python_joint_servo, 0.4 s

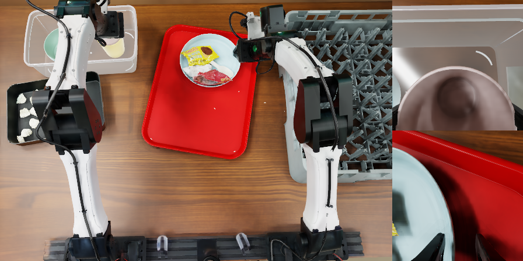R joints 6 142 109 -29 -19 2, 567 -124 25, 41 39 -82, 22 -92 -33, 28. L joints 2 144 136 -55 -1 3, 598 265 114, 47 1 -88, 2 -100 0, 76. Camera 17 27 914, 32 -1 -95, -3 -100 0
right.servo_j([0.111, 2.482, 1.910, -0.498, -0.333, 0.027])
right.gripper.move(0.028)
left.servo_j([0.040, 2.516, 2.379, -0.958, -0.011, 0.045])
left.gripper.move(0.076)

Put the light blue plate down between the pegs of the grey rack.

right.servo_j([0.116, 2.485, 1.910, -0.497, -0.332, 0.028])
right.gripper.move(0.027)
left.servo_j([0.041, 2.520, 2.364, -0.954, -0.004, 0.042])
left.gripper.move(0.035)
